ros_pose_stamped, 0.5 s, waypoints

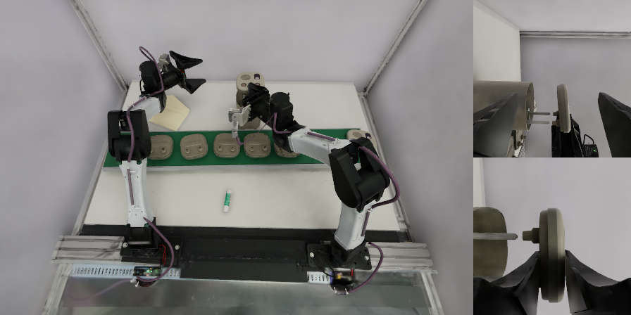R 503 2 233, 74 67 -8, 9 3 100, 24. L 616 197 211, 69 -73 -1, 3 0 100, 88. Camera -124 11 844, 50 3 -87, 5 -100 -1
right_pose: {position: {x: 0.5033, y: 0.0025, z: 0.2333}, orientation: {x: 0.311, y: 0.667, z: 0.623, w: 0.263}}
right_gripper: {position: 0.0236}
left_pose: {position: {x: 0.6162, y: 0.1971, z: 0.2108}, orientation: {x: 0.659, y: 0.270, z: 0.252, w: 0.655}}
left_gripper: {position: 0.0879}

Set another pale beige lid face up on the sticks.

right_pose: {position: {x: 0.5026, y: 0.0017, z: 0.2051}, orientation: {x: 0.314, y: 0.666, z: 0.623, w: 0.265}}
right_gripper: {position: 0.0117}
left_pose: {position: {x: 0.6162, y: 0.1971, z: 0.2108}, orientation: {x: 0.659, y: 0.269, z: 0.252, w: 0.655}}
left_gripper: {position: 0.0882}
